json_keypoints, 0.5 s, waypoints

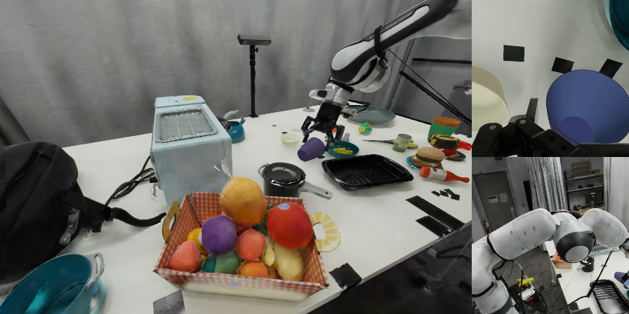R 717 -108 37, 0 41 -91, -100 2 1, 88. Camera 398 525 403, 67 -52 -53, -63 -78 -3
{"arm": {"points": [717.1, -157.7, 146.4, 770.7, -109.3, 36.5, 663.1, -107.2, 37.7]}}

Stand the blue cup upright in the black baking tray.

{"arm": {"points": [717.6, -156.1, 145.7, 769.1, -107.1, 36.1, 665.7, -105.4, 37.0]}}
